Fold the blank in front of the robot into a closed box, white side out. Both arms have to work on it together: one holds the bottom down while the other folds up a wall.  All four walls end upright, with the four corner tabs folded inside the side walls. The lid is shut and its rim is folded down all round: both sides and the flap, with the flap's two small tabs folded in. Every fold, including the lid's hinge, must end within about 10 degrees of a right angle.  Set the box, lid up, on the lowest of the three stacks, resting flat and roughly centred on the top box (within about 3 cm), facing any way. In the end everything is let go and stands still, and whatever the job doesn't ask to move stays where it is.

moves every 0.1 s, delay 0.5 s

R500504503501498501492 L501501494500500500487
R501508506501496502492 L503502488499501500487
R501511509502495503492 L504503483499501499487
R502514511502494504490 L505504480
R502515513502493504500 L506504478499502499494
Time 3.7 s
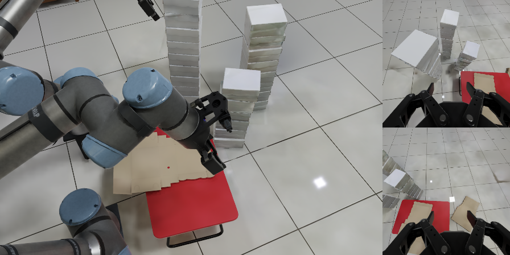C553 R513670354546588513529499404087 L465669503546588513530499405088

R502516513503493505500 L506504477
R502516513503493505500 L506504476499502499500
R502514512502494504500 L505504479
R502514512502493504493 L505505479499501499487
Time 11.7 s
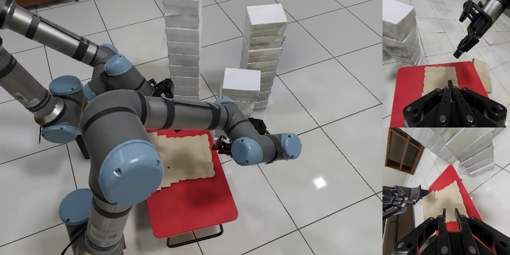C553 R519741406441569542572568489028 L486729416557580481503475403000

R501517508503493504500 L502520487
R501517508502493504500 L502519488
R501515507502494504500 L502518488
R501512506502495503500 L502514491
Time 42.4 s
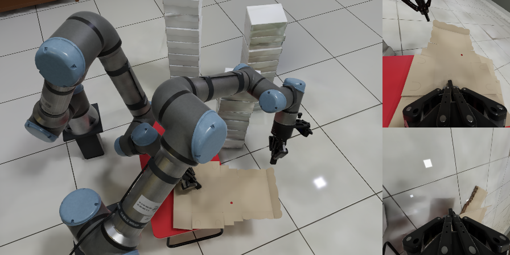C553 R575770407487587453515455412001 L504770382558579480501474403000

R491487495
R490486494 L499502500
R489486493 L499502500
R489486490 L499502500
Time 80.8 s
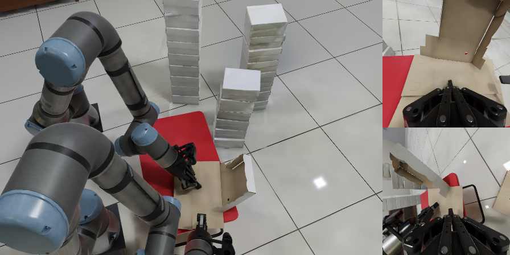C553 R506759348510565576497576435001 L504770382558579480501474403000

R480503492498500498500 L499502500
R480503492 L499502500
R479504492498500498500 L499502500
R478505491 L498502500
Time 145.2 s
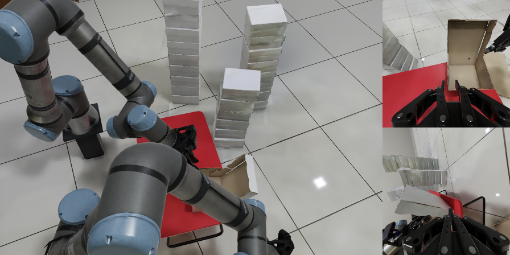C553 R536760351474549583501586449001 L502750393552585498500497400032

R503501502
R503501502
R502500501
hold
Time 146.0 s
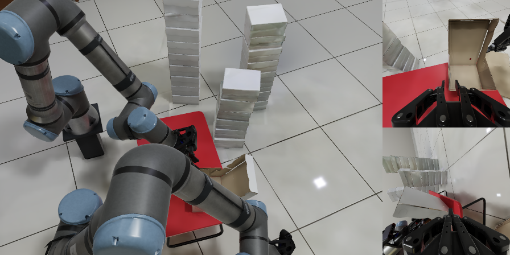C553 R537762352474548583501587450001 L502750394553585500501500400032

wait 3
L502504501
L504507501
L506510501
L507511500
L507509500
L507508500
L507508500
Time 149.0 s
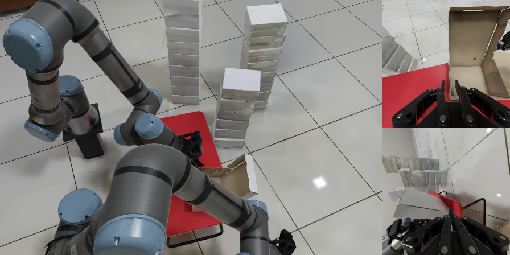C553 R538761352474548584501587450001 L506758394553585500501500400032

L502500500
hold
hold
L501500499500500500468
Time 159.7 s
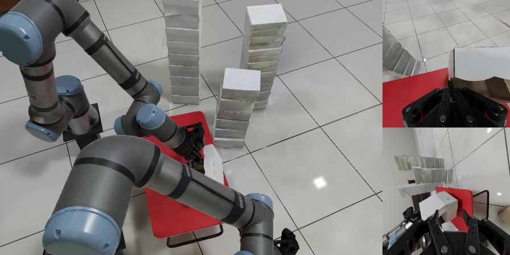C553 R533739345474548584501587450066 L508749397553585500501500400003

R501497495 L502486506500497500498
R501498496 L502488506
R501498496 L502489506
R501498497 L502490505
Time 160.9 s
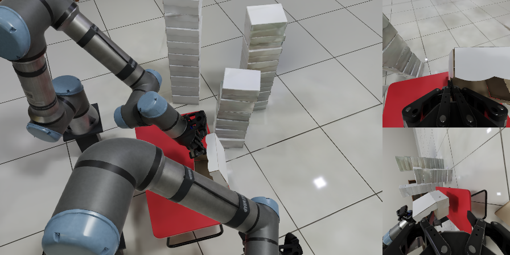C553 R534737341474548584500587450087 L509740401552585502505500400003

L501495502
R500499499 L501495502
R501499499 L501495503
L501494503500499500498
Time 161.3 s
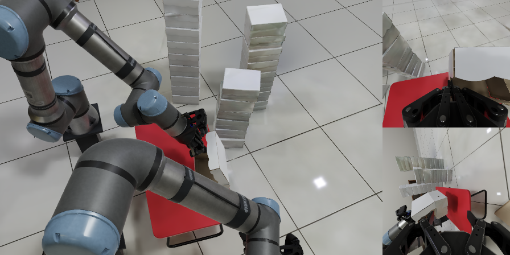C553 R534737341474548584500587450087 L510739402553585503506500400003

R501499499 L501494503
L501494502
R500499498 L501495502
L501496502
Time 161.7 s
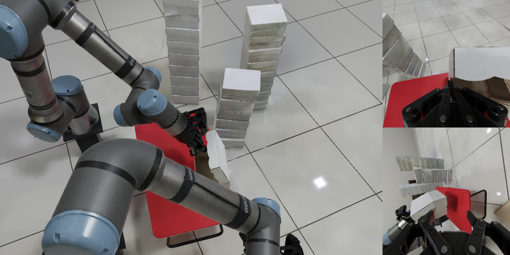C553 R534737340474548584500587450087 L510738403553585503507500400003

L501496501
L501497501
L501498501
L501498501
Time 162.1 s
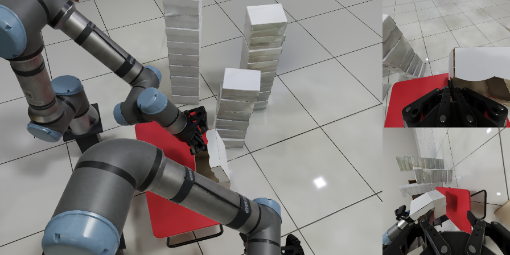C553 R534737340474548584501587450087 L510737403553585504507500400003

hold
hold
hold
hold
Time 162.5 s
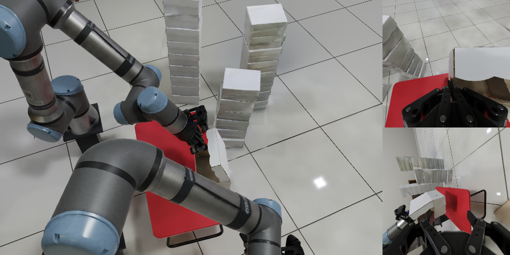C553 R534736340474548584501587450087 L510736403553585504507500400003

hold
L500496503500498500498
L501491506500497500498
L502486509500495500498
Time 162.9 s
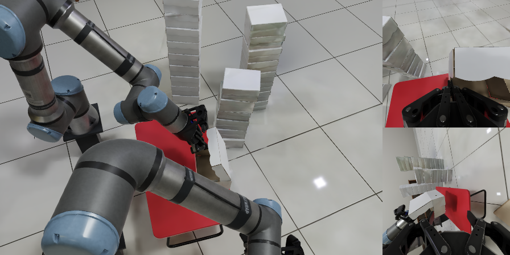C553 R534736340474548584501587450087 L510736404553585504508500400003

L503482511500494500498
L503480512500494500498
L503479513500494500498
L503479513500494500498
L503482512500495500498
L503482512500495500498
L504482513500495500498
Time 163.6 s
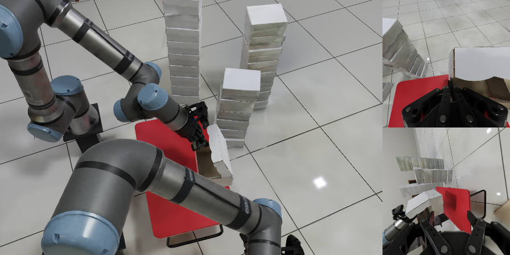C553 R534736340474548584501587450087 L511733406553585506511500401003

L504482514500495500498
L504481514500494500498
L504481515500494500498
L504480515500494500498
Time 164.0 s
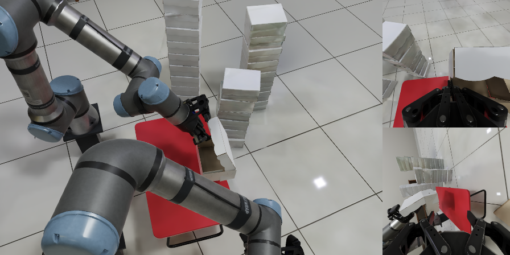C553 R534736340474548584501587450087 L511728409552585508515500401003

L504480515500494500498
L503483513500495500498
L503483513500495500498
L503484514500495500498
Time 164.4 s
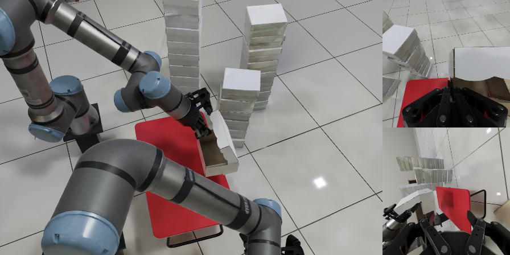C553 R534736340474548584501587450087 L512724412552585510520500402003

L504483515500494500498
L504482516500494500498
L505482516500494500498
L505482516500494500498
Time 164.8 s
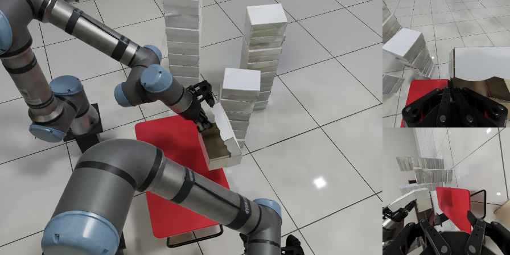C553 R534736340474548584501587450087 L513720415551585512524500403003

L505482516500494500498
L504484514500495500498
L504484515500495500498
L504485516500495500498
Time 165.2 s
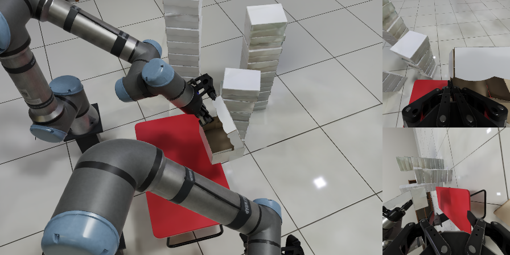C553 R534736340474548584501587450087 L514715419551585515528500404003

L504484517500495500497
L504484518500494500498
L504484518500494500498
L505484518500494500498
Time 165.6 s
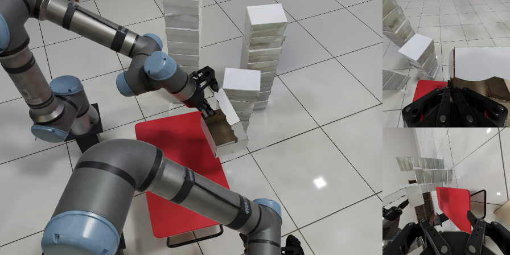C553 R534736340474548584501587450087 L515711422550585517533500406003

L505483518500494500498
L504485516500495500498
L504486516500495500498
L504486517500495500498
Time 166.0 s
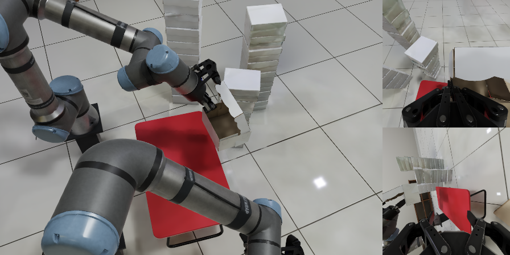C553 R534736340474548584501587450087 L516708426549585519536500407003

L505486518500495500498
L505486519500494500498
L506486519500494500498
L505486520500494500498
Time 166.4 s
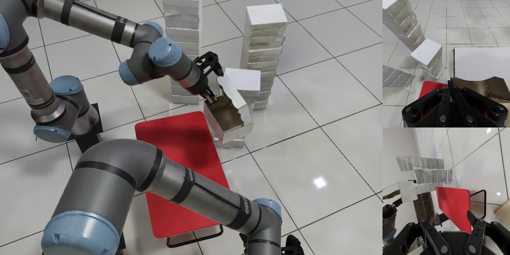C553 R534736340474548584501587450087 L517703431548585522541500409003

L505486520500494500498
L505488517500495500498
L505488518500495500498
L505489518500495500498
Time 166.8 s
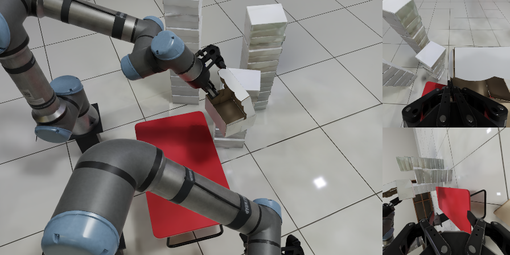C553 R534736340474548584501587450087 L518700435547585524545500411003

L505489520500494500498
L505489521500494500498
L506489521500494500498
L506489522500494500498
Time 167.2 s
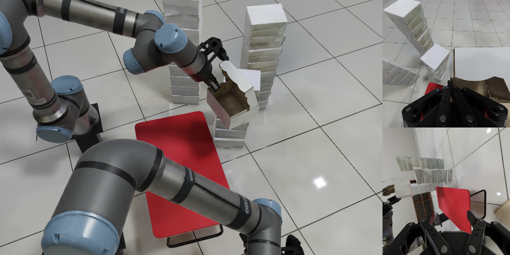C553 R534736340474548584501587450087 L520697439546585526549500413003

L506490522500494500498
L505491519500495500498
L505492519500495500498
L506493520500495500498
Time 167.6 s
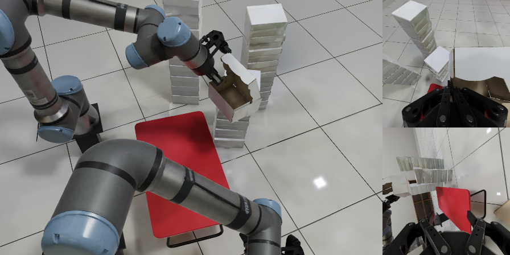C553 R534736340474548584501587450087 L521694444545585528553500415003

L506494521500495500498
L506494522500494500498
L506494523500494500498
L506494523500494500498
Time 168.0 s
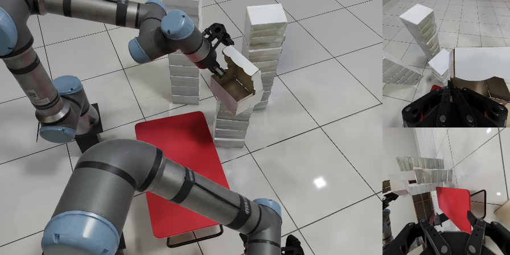C553 R534736340474548584501587450087 L522691448544585530556500417003

L507494523500494500498
L506495520500495500498
L506497520500495500498
L506498521499495501498
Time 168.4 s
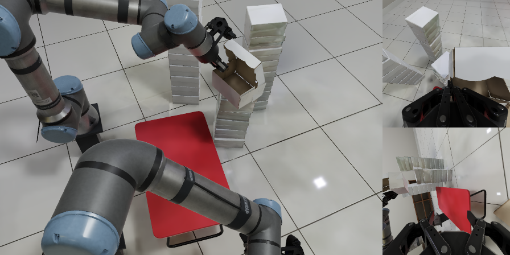C553 R534736340474548584501587450087 L523689454542585532560500420003

L506499522499494501498
L507500523500494501498
L507501523500494500498
L507501524500494500498
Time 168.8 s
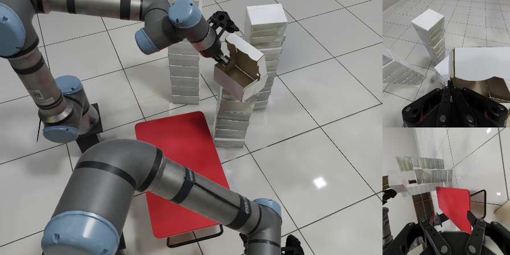C553 R534736340474548584501587450087 L525688459541585534564500423003

L507501524500494500498
L506501521500495500498
L506503520500496500498
L505507520
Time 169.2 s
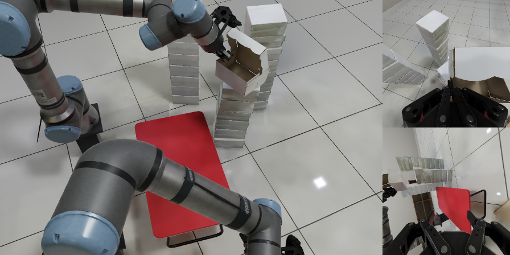C553 R534736340474548584501587450087 L526687464539585536567500426003

L506509520
L506511521
L506513521500499500498
L506514521
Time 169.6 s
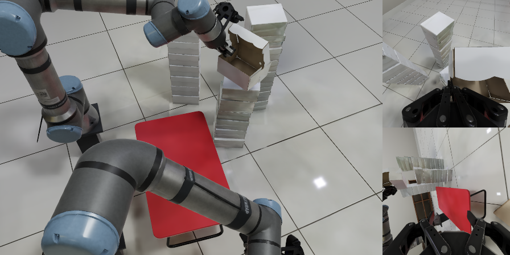C553 R534736340474548584501587450087 L528687470537585537571500429003

L506514520
L505512517500499500498
L504513514
L503515510
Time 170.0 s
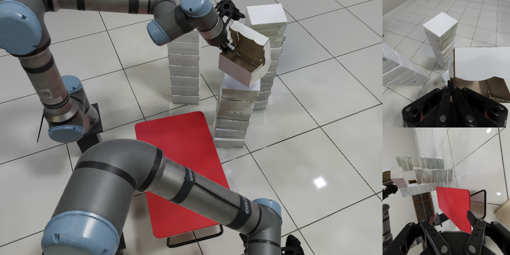C553 R534736340474548584501587450087 L529688475537585538572500431003

L502516508
L502516506
L502515505
L501514504
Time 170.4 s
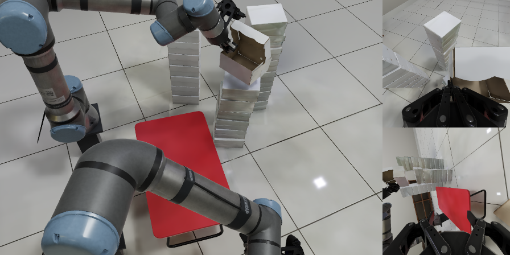C553 R534736340474548584501587450087 L530691480537585539572500431003

L501513503
L501512503
L501512502
L501511502
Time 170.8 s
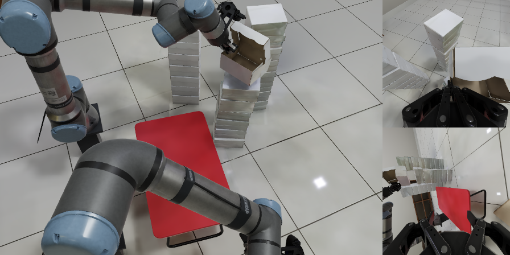C553 R534736340474548584501587450087 L531694482537585539573500431003

L501510502
L501509502
L501508502
L500508502
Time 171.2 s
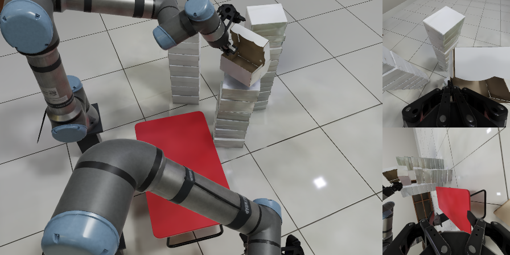C553 R534736340474548584501587450087 L531697483537585539573500431003

L500507501
L500507501
L500506501
L501506501
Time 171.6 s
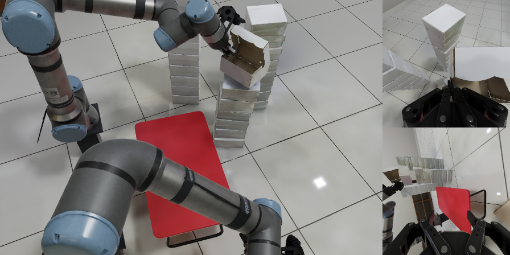C553 R534736340474548584501587450087 L531699483537585539573500431003

L501506501
L501506501
L500506501
L500506501
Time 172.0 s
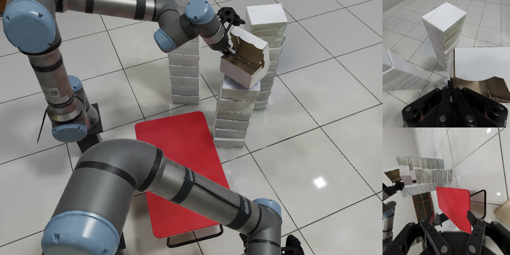C553 R534736340474548584501587450087 L531700484537585539573500431003

L500506501
L500507501
L500506501
L500505500
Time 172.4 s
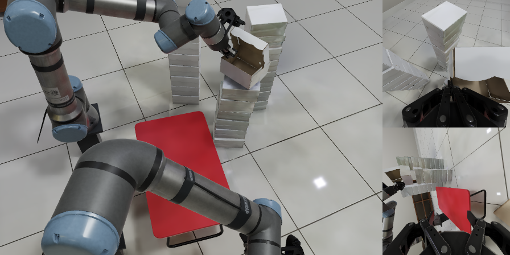C553 R534736340474548584501587450087 L531701484537585539573500431003

L500503500
L501503500
L501502500
L500502500
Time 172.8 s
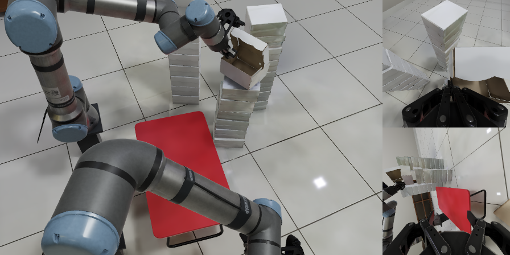C553 R534736340474548584501587450087 L531702484537585539573500431003

hold
hold
hold
L500503500
L500505500
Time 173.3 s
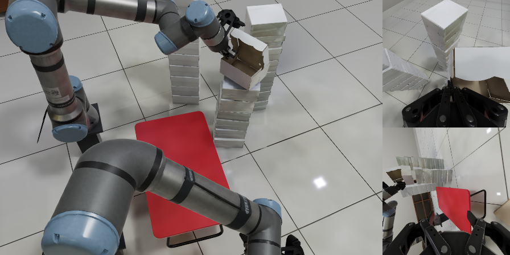C553 R534736340474548584501587450087 L531702484537585539573500431003

L500506500
L500507500
L500507500
L500505500
L500505500
L500504500
L500504500
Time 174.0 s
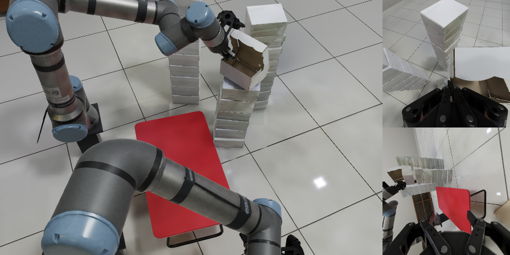C553 R534736340474548584501587450087 L532704484536585539573500431003

L500504500
L500504500
L500504500
L500504500
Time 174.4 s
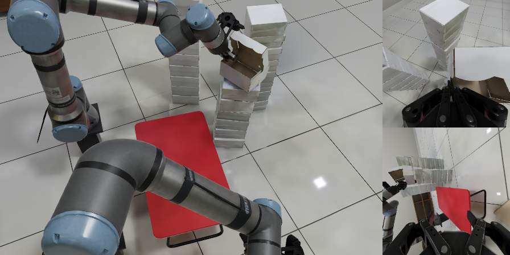C553 R534736340474548584501587450087 L532705484536585539573500431003

L500504500
L500503500
L500503500
L500503500
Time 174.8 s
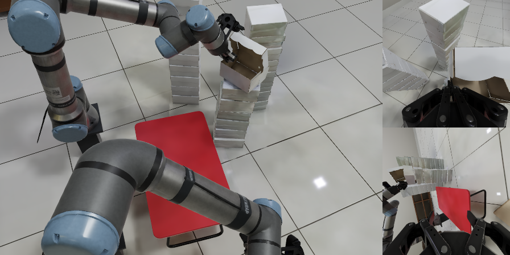C553 R534736340474548584501587450087 L532706484536585539573500431003

L500504500
L500504500
L500503500
hold
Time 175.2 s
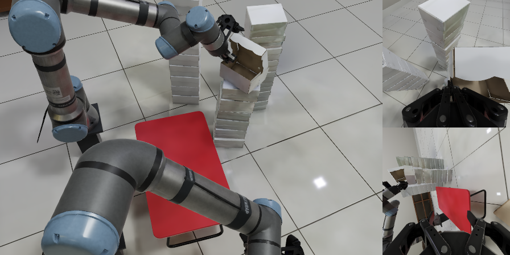C553 R534736340474548584501587450087 L532707484536585539573500431003

hold
hold
hold
L500500500500500500524
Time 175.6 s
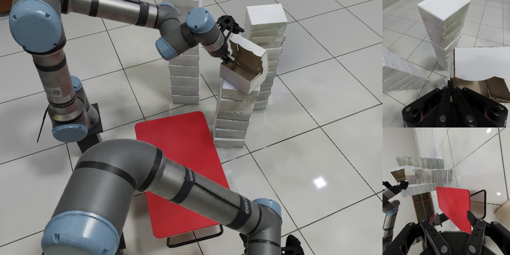C553 R534736340474548584501587450087 L532708484536585539573500431003

L500500500500500500524
L500500500500500500524
L500500500500500500524
L500500500500500500516
